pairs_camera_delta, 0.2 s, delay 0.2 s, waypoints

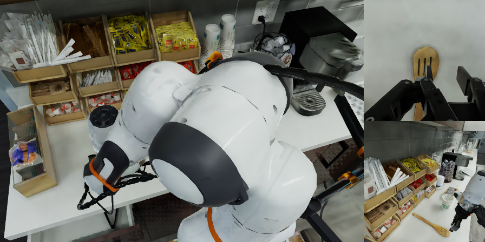R -249 154 895, -18 49 85, -94 17 -29, 39. Camera 904, 1 -61 -79

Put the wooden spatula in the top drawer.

position x=-19 y=-86 z=+93 rotation rx=-9.3 ry=+3.6 rz=-4.0 grip=+1
